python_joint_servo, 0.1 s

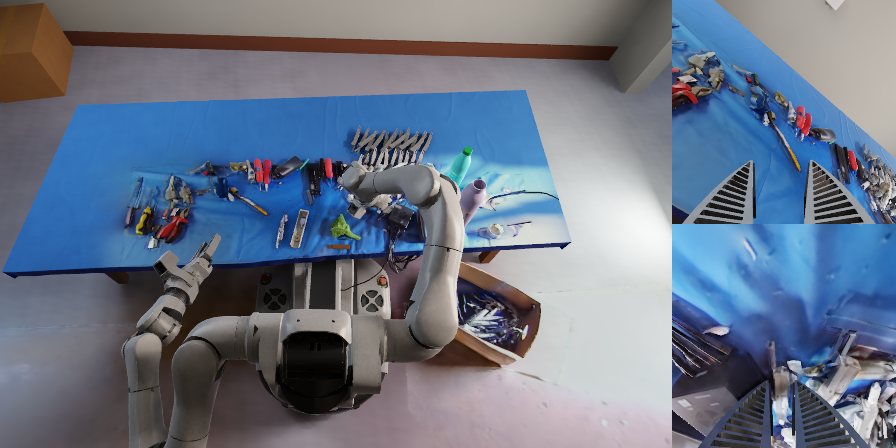R joints 26 -12 -144 -91 17 -29 56, 583 -227 28, 23 -42 -88, 77 63 -10, 22. L joints 146 8 -55 -155 -100 42 15, 357 351 168, 89 -11 -45, 22 -74 63, 50. Camera -177 -26 1279, 48 -1 -88, 2 -100 2
right.servo_j([0.462, -0.209, -2.521, -1.587, 0.301, -0.502, 0.984])
right.gripper.move(0.022)
left.servo_j([2.552, 0.147, -0.964, -2.699, -1.746, 0.735, 0.265])
left.gripper.move(0.050)

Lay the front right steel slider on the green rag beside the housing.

right.servo_j([0.451, -0.206, -2.521, -1.579, 0.302, -0.498, 0.980])
left.gripper.move(0.051)
